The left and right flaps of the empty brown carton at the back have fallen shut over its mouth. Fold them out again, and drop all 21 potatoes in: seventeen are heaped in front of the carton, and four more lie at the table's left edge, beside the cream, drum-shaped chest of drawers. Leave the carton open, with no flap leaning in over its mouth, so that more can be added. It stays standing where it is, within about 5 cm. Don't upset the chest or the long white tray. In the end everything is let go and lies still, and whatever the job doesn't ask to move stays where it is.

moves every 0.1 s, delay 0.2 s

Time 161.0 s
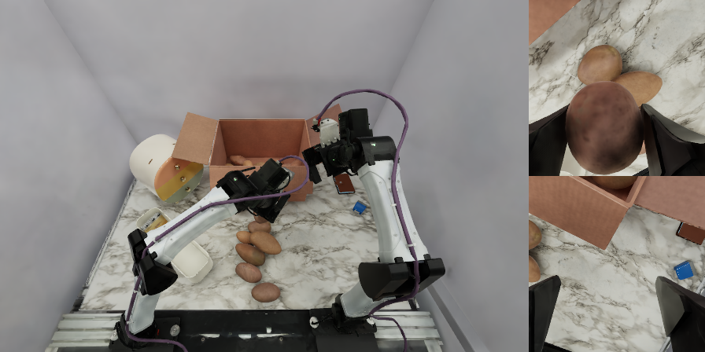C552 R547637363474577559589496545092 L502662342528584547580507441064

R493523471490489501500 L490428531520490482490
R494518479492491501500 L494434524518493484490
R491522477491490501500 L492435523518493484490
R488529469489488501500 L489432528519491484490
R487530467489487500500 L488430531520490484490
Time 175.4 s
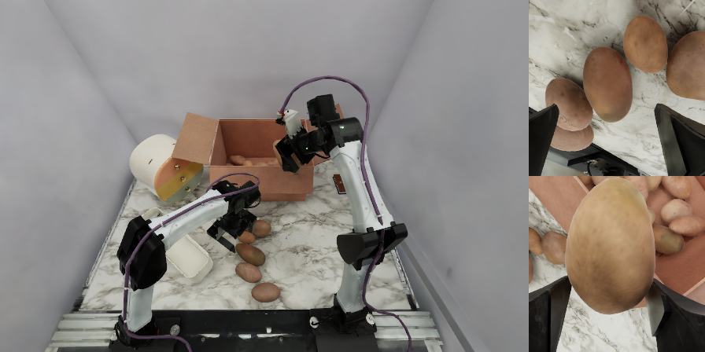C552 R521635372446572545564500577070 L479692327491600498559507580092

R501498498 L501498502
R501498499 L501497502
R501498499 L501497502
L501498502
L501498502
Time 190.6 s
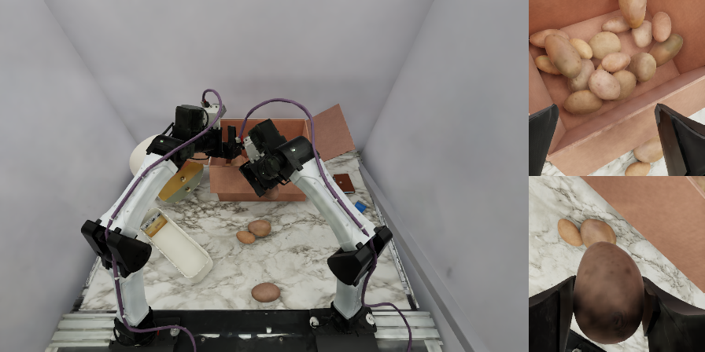C552 R500643353465583543576498565058 L469637387546552572588482457092

R509475534509505509490 L479514446493520518500
R506480527508504508490 L481516444493522518500
R503481522507502507490 L485520445493523518500
R501480521508502508490 L489527446493524518500
R501479522508502508490 L493532449493524517500
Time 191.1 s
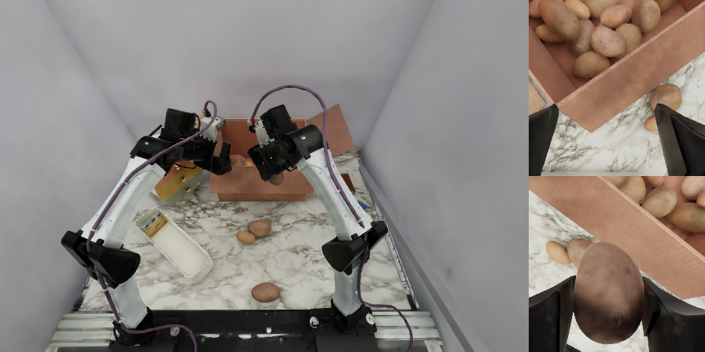C552 R504638364466579550582499558058 L463639372548564559580495440092

R504480522508503508490 L495534453494523516500
R503479523509503508490 L501533456495524514500
R503480523509503508490 L503533459495523513500
R502479524509503508490 L505535461495524513500
R502478525510503509490 L507537463495525514500
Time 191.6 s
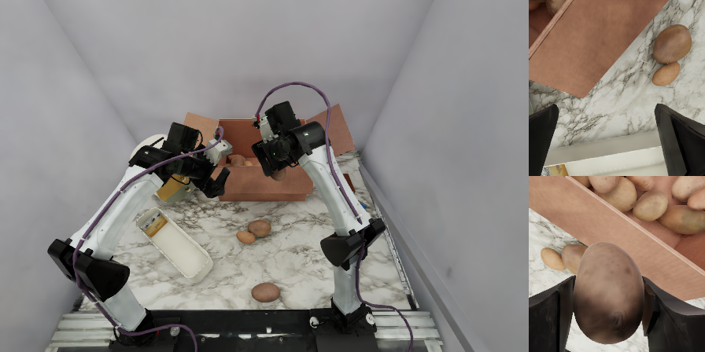C552 R507638368467579552584499555058 L461649358548577543563504423092

R502478526510503509490 L510540464495526515500
R503479525510503509490 L513540466494526515500
R500479521510502508490 L514541471494525516500
R496479519510501508490 L514544475493523517500
R494478515509500508490 L513549480492520518500
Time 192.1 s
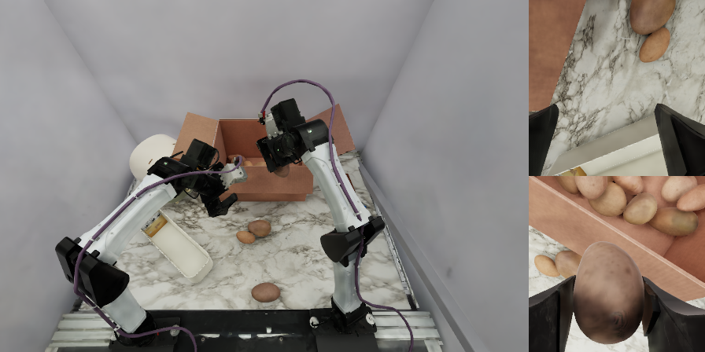C552 R510638372468578554586500551058 L467660347547584528537510408092

R494479514509500508490 L511550482492518518500
R494479513509500508490 L509544483493517517500
R495479513509500507490 L508538484495516516500
R496480512508500507490 L505530486495514514500
R498482508507501505490 L503525487496512512500
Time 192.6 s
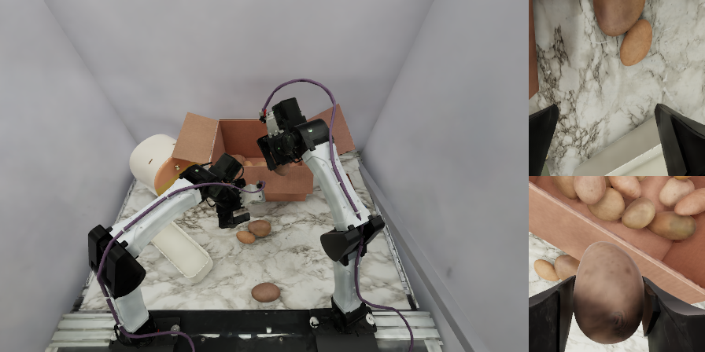C552 R510638374467576556586500551058 L476674342538591513512509401092

R498486505505501504490 L500520489496510510500
R498491502503500502490 L498518489497509509500
R499494499 L499519489496508509500
R500495498 L500520489496508510500
R501499498 L500521488495508510500
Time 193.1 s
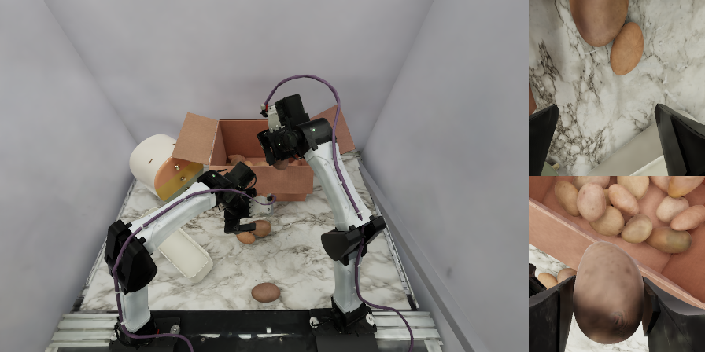C552 R509634377464571560586501550058 L480681340533594508499509400092

R501500498 L499521488495509510500
R501500498 L496516489496507508500
R501500498 L495514490496506507500
R501500498 L495513490496506507500
R501500498 L496515490496506507500
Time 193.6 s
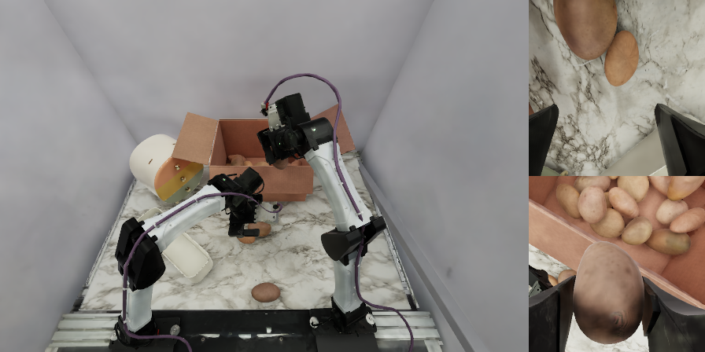C552 R509633377463570561586502550058 L483685338529596504490507401092

R501500498 L497518490496506507500
L497518490496506507500
L497517491496506506500
L495515492496505506500
L494513493496504505500
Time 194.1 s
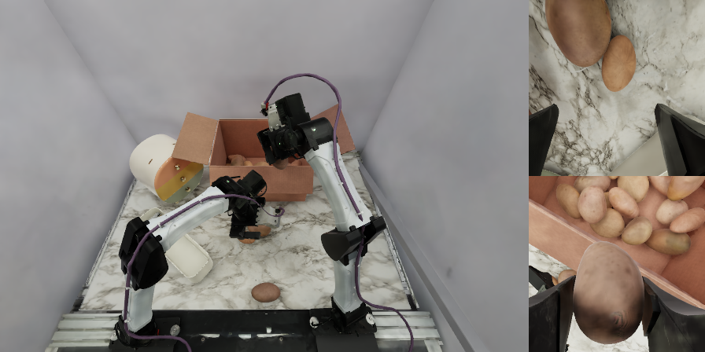C552 R509633377463570561586502550058 L484688337527596502485506401092

L494511493496503505500
L494510493497502505500
L494509493496502505500
L494509493496502505500
L494509493497502505500
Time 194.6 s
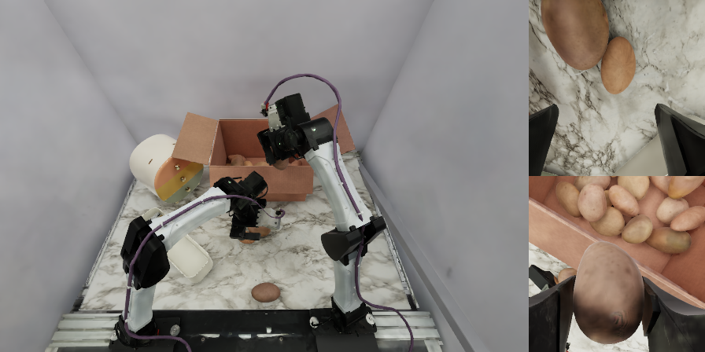C552 R509634377463571560586502550058 L484689337527596501483506402092

L495505494497501504500
L496501495
L496500497
L498500499
hold
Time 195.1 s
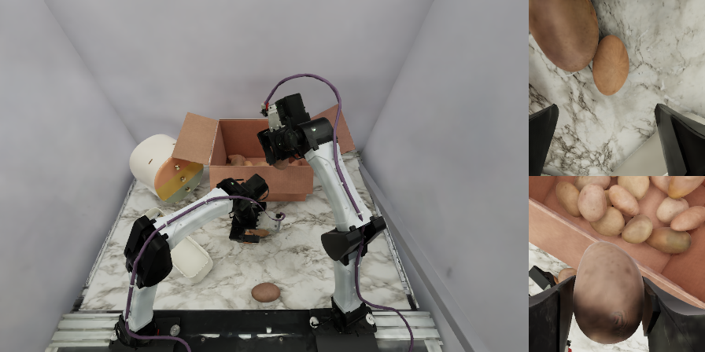C552 R509634377463571560586502550058 L483691335523597498481502402092

hold
hold
hold
R502491506504501502490 L500509502500499499472
R504482511508501504490 L499519502500498499472
R507470519513502507490 L497532503500497499480
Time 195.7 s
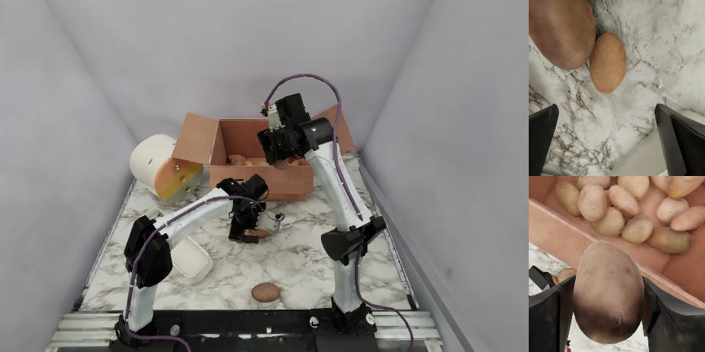C552 R509634377463571560586502550058 L483691335522597497481502402088

R511460526518503509490 L496543502
R514462532520507510490 L496543503
R515469534520509509490 L498540506501498498500
R515485539516511507490 L499533507502498498500
R515499546513513506490 L498529507502497498500
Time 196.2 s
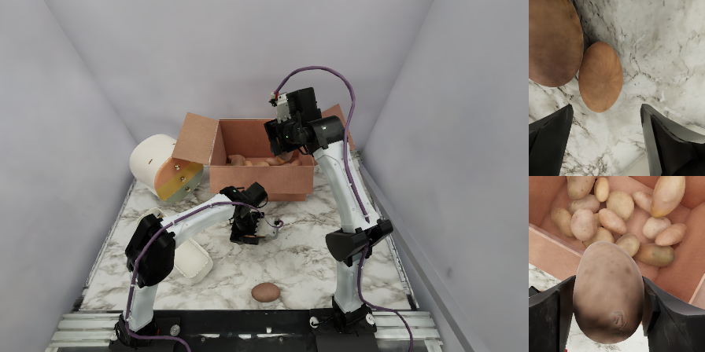C552 R514625382462560571589501546058 L481702334521598496481500402064

R513509554509514505490 L498523506502498498500
R512516557505515503490 L496519505501498498500
R507526555502512502490 L496515504
R503538553500510502490 L496513503
R502551541497507501490 L497513502500498499460
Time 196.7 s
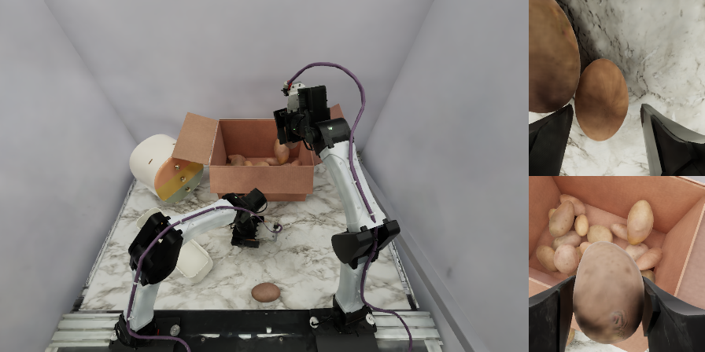C552 R519622394468548582593500536058 L481710335522598497481501402064

R501554533497506501490 L498513501500498499460
R500555527498505501490 L497511501500499499460
R500552522498504502490 L497509500500499499460
R501537517501503502490 L498498500500498499460
R502520513504503503490 L499487500500498499460
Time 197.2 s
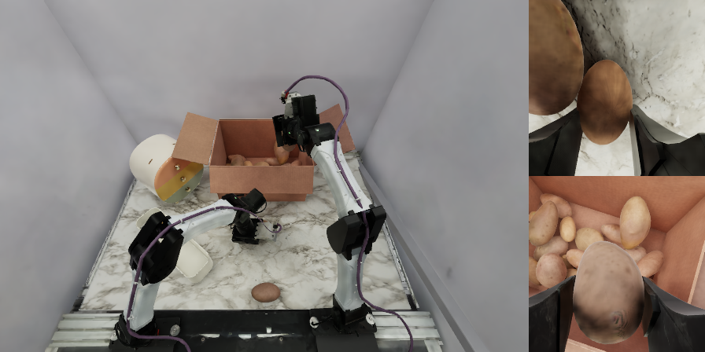C552 R519639404473554580595502531058 L481711335522597498482502402041

R503502507505502503536 L499475499501497497490
R503491500505502503536 L499463499502495496490
R505480490504501502533 L499451501504493494490
R507484480500499501500 L499438503505491491490
R507499479495499500500 L500436505506491490490
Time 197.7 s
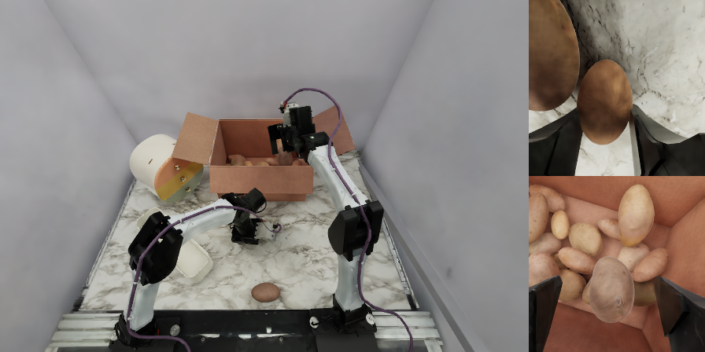C552 R520645405473553581595502531091 L480709335521598497482500402041

R506516475491497498500 L498436510506489488490
R504529472487496497500 L495440512505487487490
R503534468485495496500 L494444513504486487490
R501532462486493495500 L494442515504485485490
R500530457487492495500 L496439516504486483490
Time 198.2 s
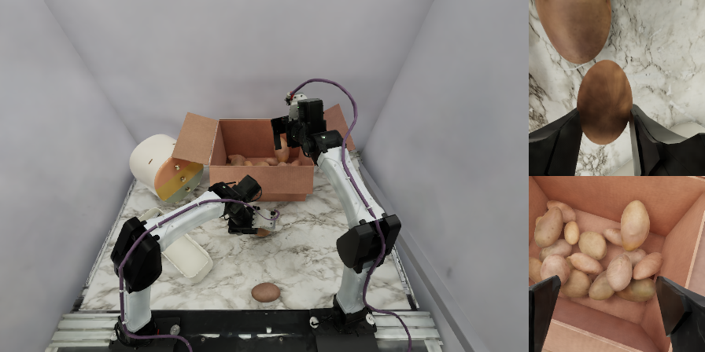C552 R521633398470547583594503533092 L480691338529596506491508401041

R499530464488493495500 L498449511503489485490
R498530466489492496500 L497448511504489484490
R495532466489491496500 L497448511504489484490
R494538467488491496500 L498450510504489485490
R492536466489490496500 L497444516505488483490
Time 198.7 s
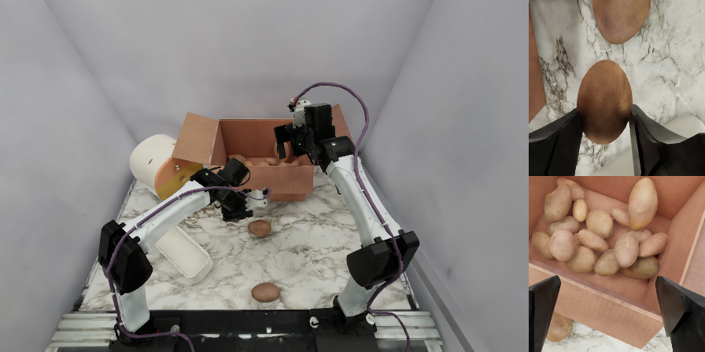C552 R523632386466550579592503538092 L477678345537592514506513401041

R489534465490489496500 L496441517506488483490
R489535466491489496500 L496443516505488483490
R487538462491487496500 L495443518505487484490
R486542459492486496500 L495445518504487484490
R483547459493484495500 L496451516504488485490
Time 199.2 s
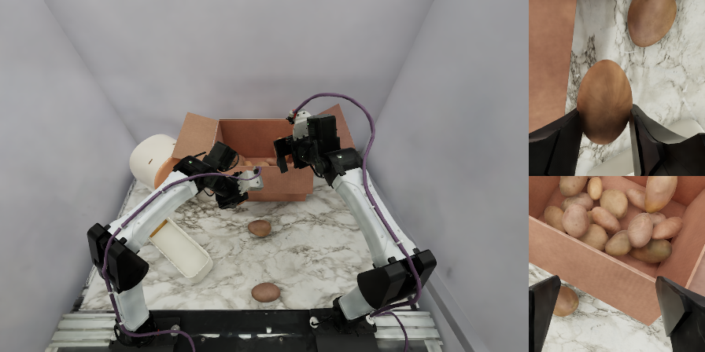C552 R522634374459553574589503546092 L475665353545586524522516404041

R480548461494483495500 L497462515502490487490
R478551467496482495500 L498476512500492490490
R478555471496482495500 L500482510499493491490
R478559474497483495500 L501486510499494492490
R478559476497483495500 L501486510499494492490
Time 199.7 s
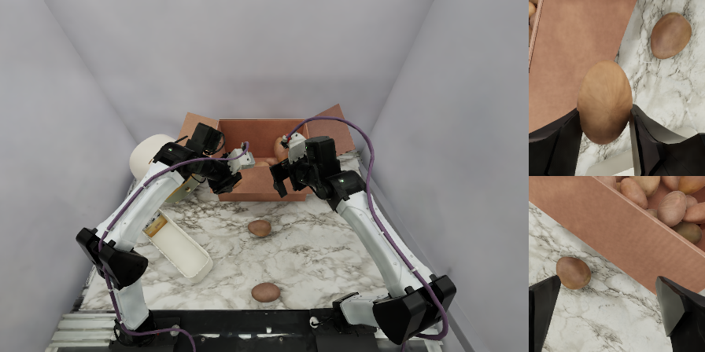C552 R517643359449556566580501560092 L472650359550579535535519408041

R478558478498482497500 L500484512500494492490
R479557479498482499500 L500483513500494491490
R480558479498481502500 L500483513501494491490
R479558477498480504500 L500484513501494491490
R479556478498480505500 L501487509501496492490
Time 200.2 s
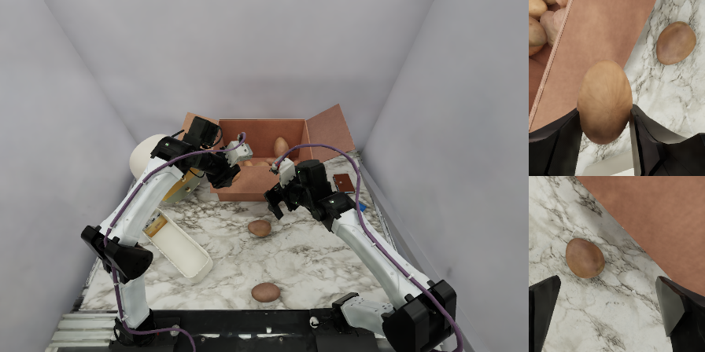C552 R511658350439556556567499574092 L471647363550578538542517411041

R480554478498481506500 L503489506501497493490
R482548482498484505500 L504491504500498494490
R485545485498486504500 L504491503501499494490
R488539489498489502500 L504491503501499494490
R490540490496491501500 L504491503501499494490
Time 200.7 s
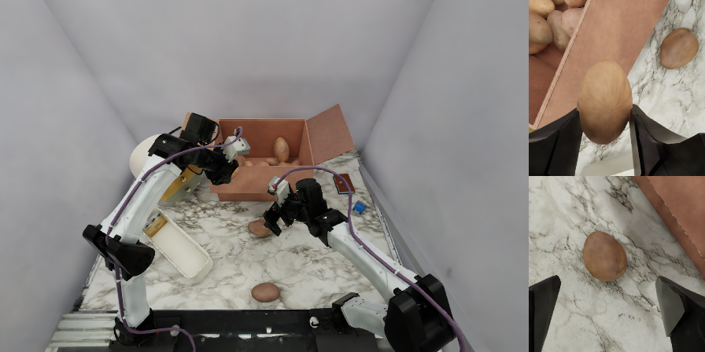C552 R506672344426551545553502585092 L470646365550577540546515412042

R492543490494493499500 L503492503502499495490
R494546490493494498500 L503492504502500496490
R495547489493495498500 L502492504503500497490
R495547489493495498500 L502494502
R496542488492495497500 L501495502
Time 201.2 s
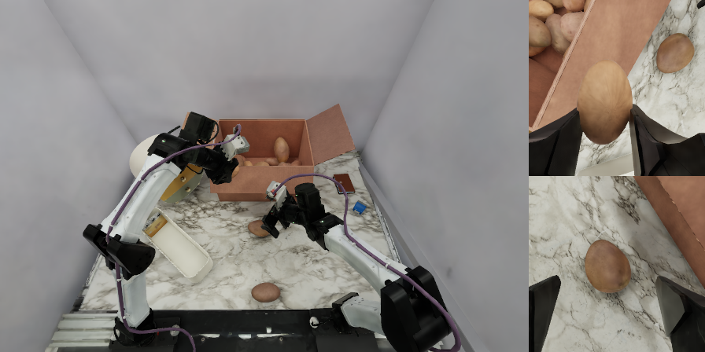C552 R503676345422546542547500588092 L471645365553575540547513413042

R496540488492495497500 L500496500
R496539487492495497500 L499497499
R497541486492495497500 L499498498
R497544484492495496500 L499498497
R498545483491495496500 L499498498
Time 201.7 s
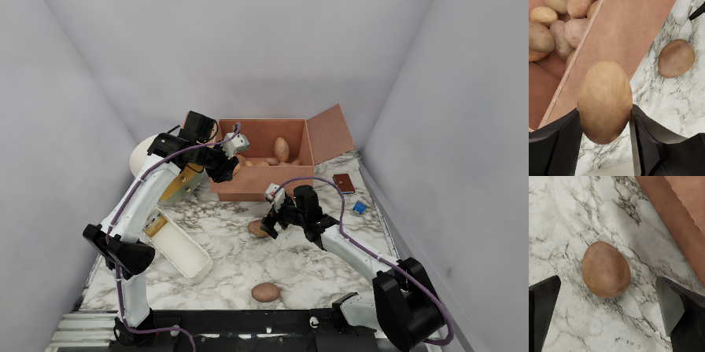C552 R502680346421544542546500589092 L472644366554573541547514413042

R497544483491495496500 L499498498
R498540484491496497500 L499498498
R499538484491496497500 L499499498
R500535483491496496500 L499499498
R500534483491497496500 L499500498
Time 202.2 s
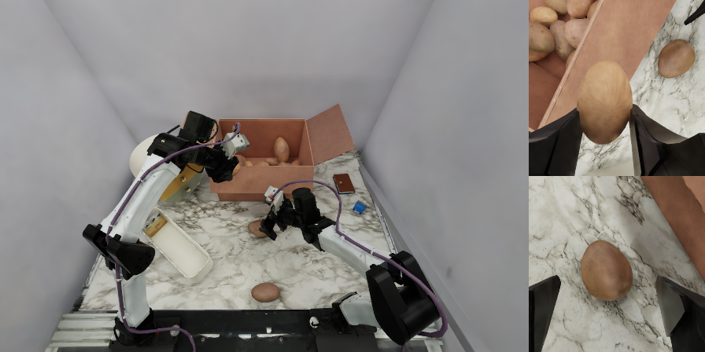C552 R501683346420544540545499589092 L472644366554573541547514413042

R501535483491497496500
R501535483490497496500 L500502500
R502532485491497496500 L500503500
R501519490494498497500 L500503500
R500507494 L500503500
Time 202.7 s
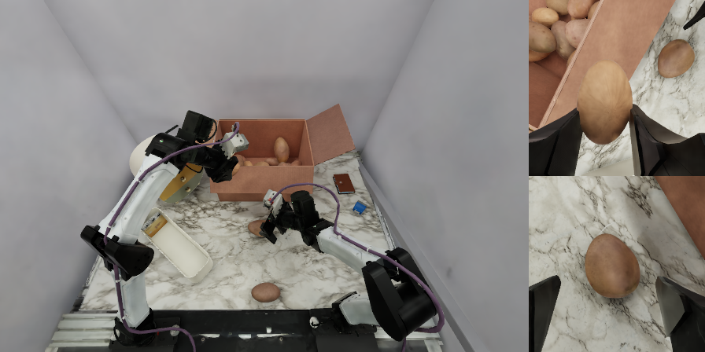C552 R501688343420547537543502590092 L471643366554573542548514413042

R500501497 L500503500
R501501497 L500502500
R501501498 L500502500
L499502500
L499502500
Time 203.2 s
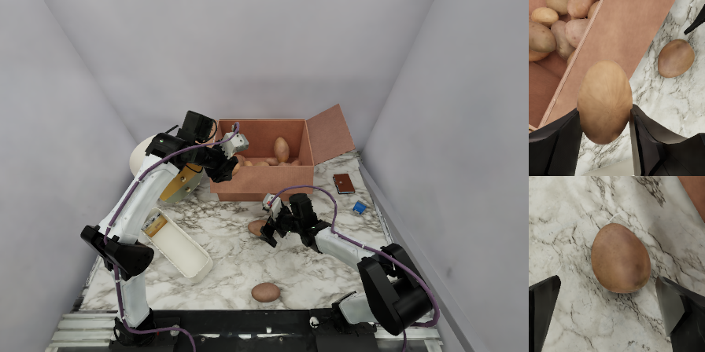C552 R500692342420549534542505591092 L471643366554573541548514413042

L499502500
hold
hold
R496506506 L499497506500499499490
R492514510 L499491511501497497490
R487525515 L499483518503494493490
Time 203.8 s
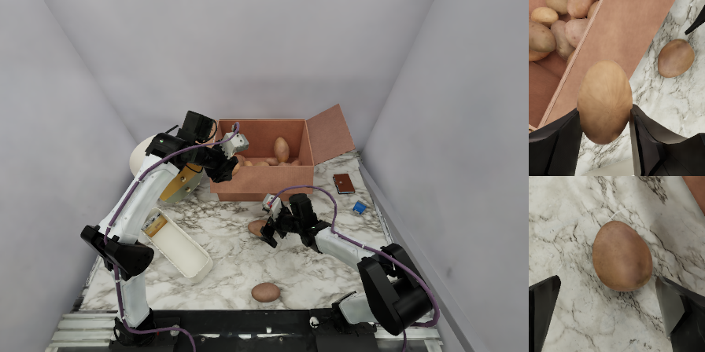C552 R501692341420550534542505591092 L471643366554573541548514413042

R483531520 L499479524505491490490
R482527522503501502500 L498481528505489488490
R481520523505502503500 L500480533507488485490
R482515519504502503500 L501480539509487484490
R483515515502502502500 L501482544509487483490
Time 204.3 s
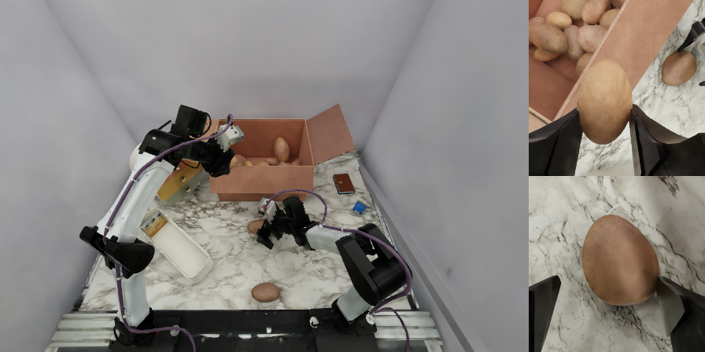C552 R497704344421552532540506591092 L470638369555569548555514417042

R487508516503503502500 L501487547509488483490
R489501517503504503500 L501489551510489483490
R491497517504504503500 L503500553509490484490
R494498516503504502500 L505508553507492485490
R495499515502504501460 L509517553506494487490
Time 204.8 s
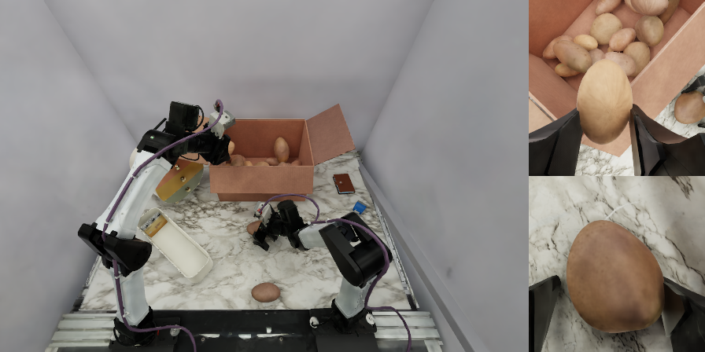C552 R493710345420551530539506592092 L468635382556556561568510428042

R496500514501504501460 L511522551506495488490
R497499512501504501460 L513525545505496490490
R498498511501504501460 L515523539505497491490
R498487510502504502460 L514515533506498492490
R499477509503505503460 L513511528506498493490
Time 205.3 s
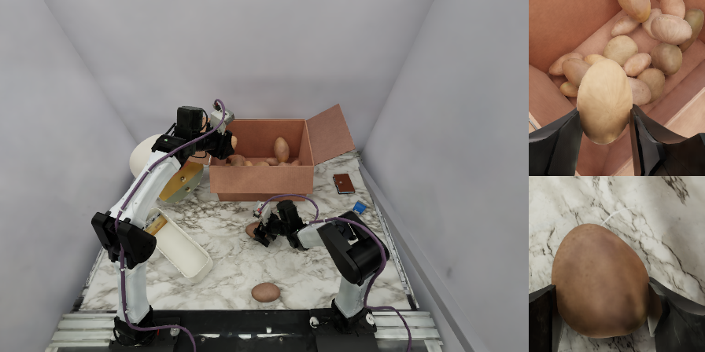C552 R493711346420550531539505592068 L469643396556549567575505434042

R497464509506506505490 L511502517505500495540
R494452509510507508490 L510495510505502497540
R492441507513509510490 L510488501505504500540
R493436505513511511490 L511483493505506501516
R495438506512512511490 L511479489505507502512
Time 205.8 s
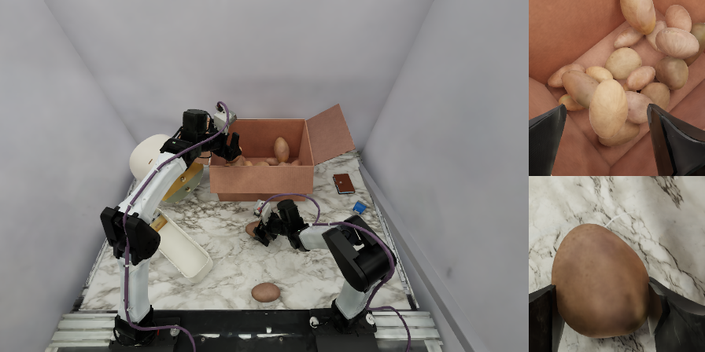C552 R493706345420549534541504591068 L471646401557545569576504435079

R500437512509513510490 L512477480504508503507
R506439517505513507490 L512473473503509504500
R510445518502513505490 L511470469503508504500
R511442521501512503490 L510471462501509504500
R512438525501511503490 L509474456499509503500
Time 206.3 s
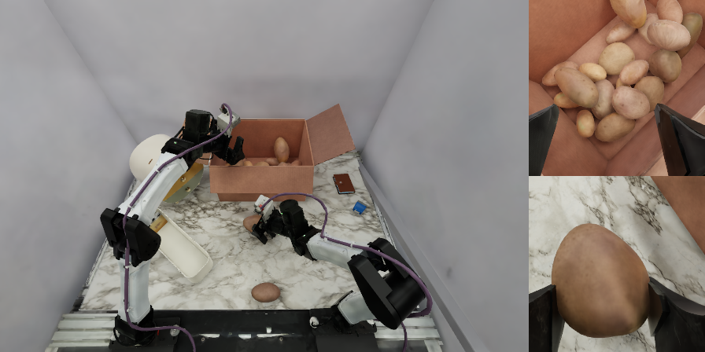C552 R492689343420541544548500588068 L474646396559548565572506431092

R516436526500511502490 L507482453497508503500
R520435526500511501490 L506492451494507504500
R517447520500509501490 L505499462494506503500
R517448518500509500490 L504505468494505503500
R517448519500508500490 L503508471494505503500
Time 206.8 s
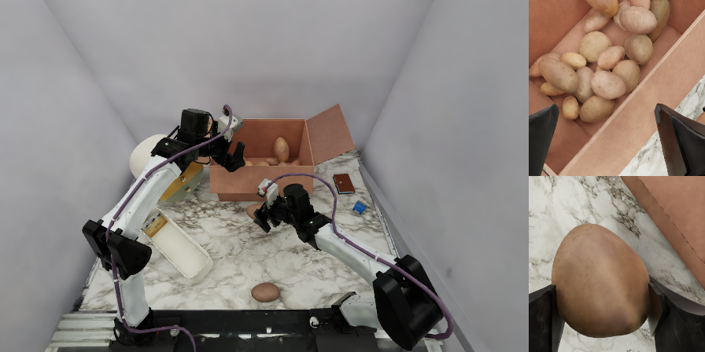C552 R496674347424544548554502584068 L477639381561552559566506425092

R519440523501509500490 L502509468493505503500
R515447522504508502490 L503502475496504502500
R516449522503507501490 L504500471496504501500
R517454522501507499490 L504501466496505502500
R516456523502507499490 L503503468495504502500
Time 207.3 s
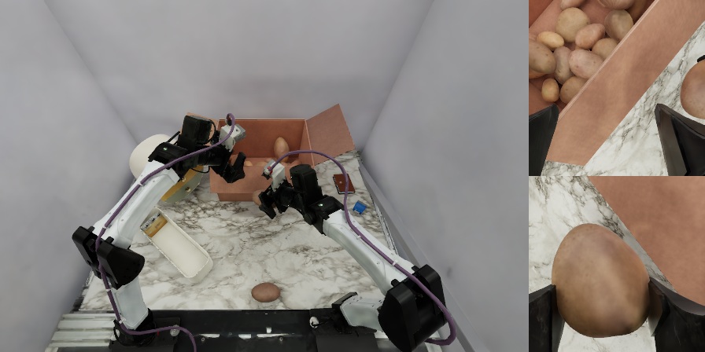C552 R501660352428548551560504580068 L477642371561559553564503423092

R514457526503507500490 L505505464494505502500
R514467524502506499490 L506507462494505502500
R514473523500506498490 L506513456493506503500
R513474524502505498490 L508514453492506503500
R512474521503505499490 L509513454493506502500
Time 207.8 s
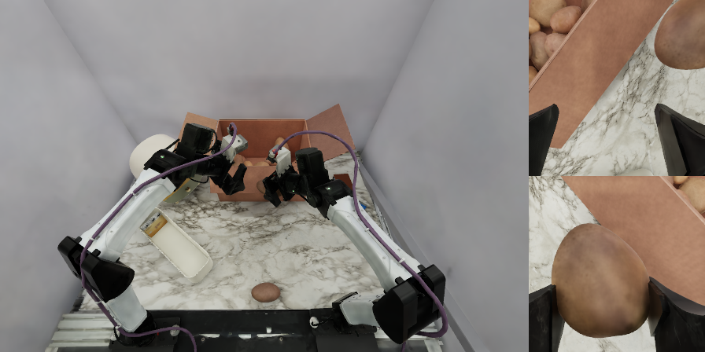C552 R506650356433552552564506577068 L478644359562564545559500420092

R511474521503505499490 L509514456494506502500
R511474522504505499490 L509516458494505502500
R511473524504505499490 L510517459494505502500
R512475524504505499490 L512517461495505502500
R512475524504506499490 L512518463496505502500
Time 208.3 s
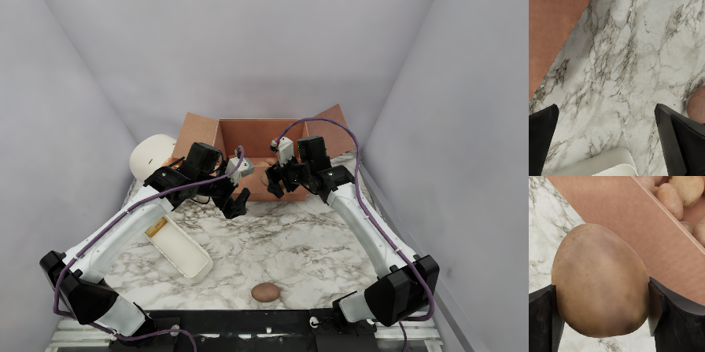C552 R509647360436557551566508574068 L481650340563570534551495414092

R512476523504506499490 L512518464497505502500
R512477523504506499490 L513518466498505502500
R510479520505505500490 L513518468498506502500
R509482517506504500490 L514519469499506502500
R507483514507504500490 L514521470498506503500
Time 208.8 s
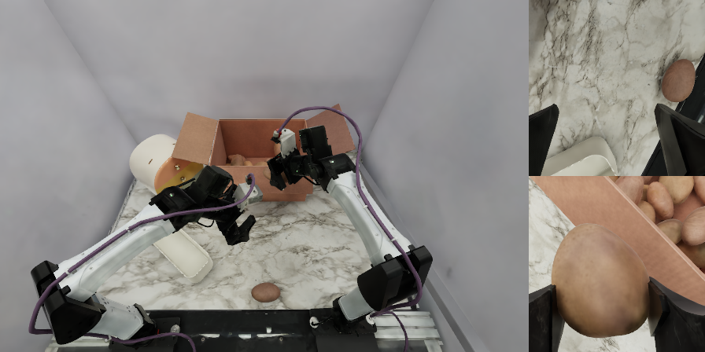C552 R511644365439560551569509572068 L485658323562575521542491410092

R506482514507504500490 L514523470498506504500
R505482515508504501490 L515523471498507506500
R505481515508503501490 L516524472498508508500
R504482514507503501490 L518526475498509510500
R503485512507502501490 L518533476497509514500
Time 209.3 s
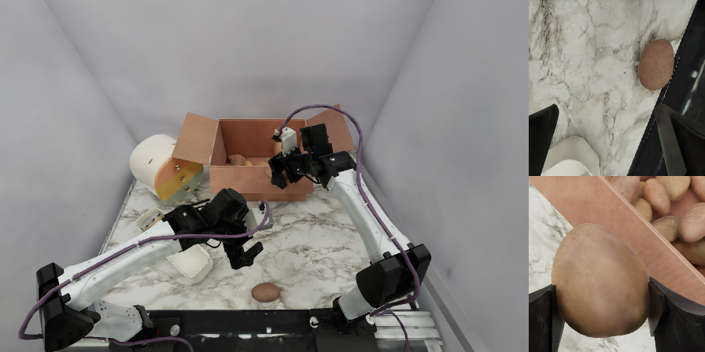C552 R512644365440561552570509571068 L489666309559580511531489406092

R500491508505501501490 L518537481496509517500
R499498504 L517533484497509518500
L515523489499508515500
L512518491500507513500
R500503499 L507516492500506511500
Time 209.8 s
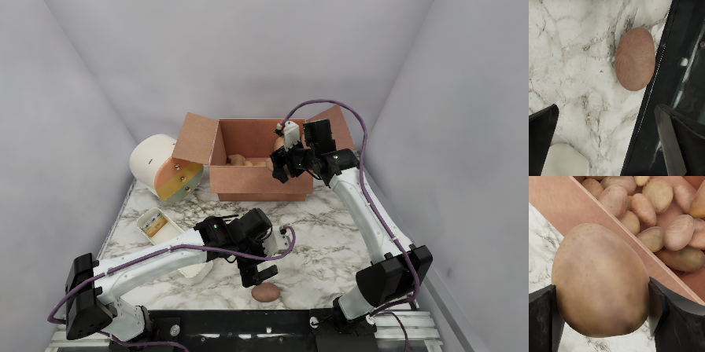C552 R513639369441557557571505570068 L497677298548588500520489403092

R500503499 L505516494500506510500
R500503498 L505515494500506510500
R500504498 L506515494500506510500
R500504498 L507515493500506509500
R500503498 L505515492500506509500
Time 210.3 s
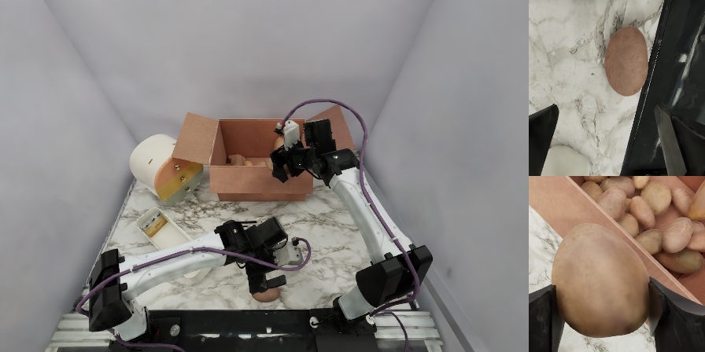C552 R513639369440556557571504570068 L500682295539592496514490402092

R500503498 L502512495500504507500
R500502499 L503511496500504507500
L503510497501504506500
L504511497501504506500
L504512496501504506500
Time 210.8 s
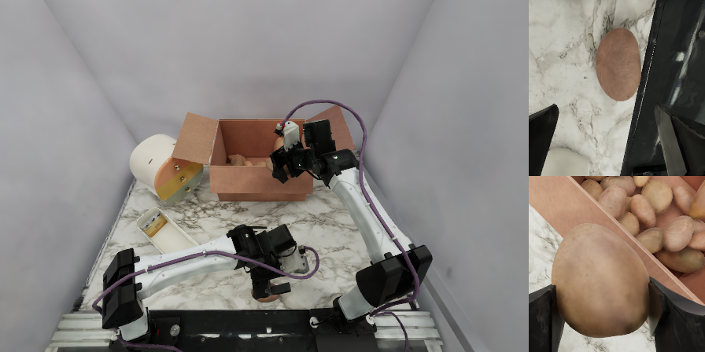C552 R513640369441557557571505570068 L502685292533594493510490401092

L504512496500504506500
L505512496500504506500
L503510497500504505500
L501508498500503504500
L500506500501502504500
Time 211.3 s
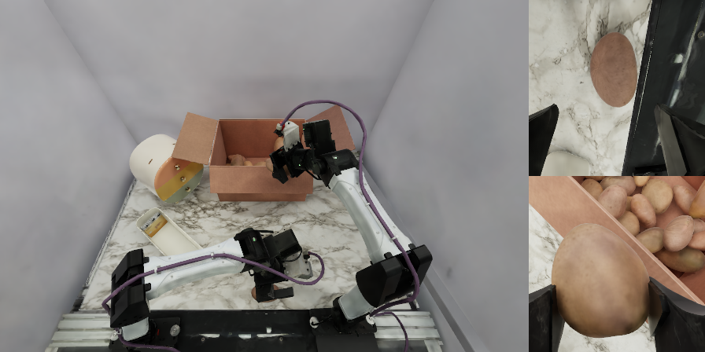C552 R513640369441557557571505570068 L504687290530595492507490401092

L500506501501502504500
L500506501501502504500
L500506500500502504500
L500505500500501503500
L499504500
hold
